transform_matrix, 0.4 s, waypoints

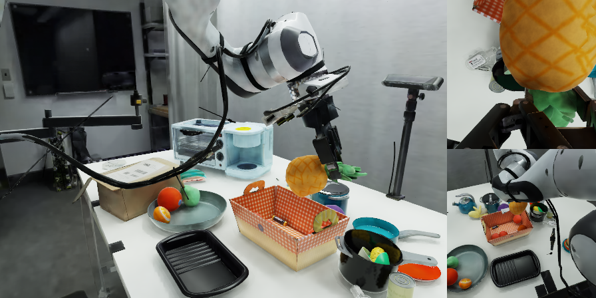R 682 -42 227, 15 -31 -94, 91 42 0, 48. Camera 104 -407 457, 57 78 -26, 80 -60 -3
matrix: -0.390 0.909 0.147 0.682 0.853 0.417 -0.313 -0.042 -0.346 0.004 -0.938 0.227; gripper: 0.048

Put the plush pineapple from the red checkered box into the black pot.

matrix: -0.422 0.907 -0.005 0.713 0.905 0.421 -0.061 -0.189 -0.053 -0.030 -0.998 0.202; gripper: 0.008
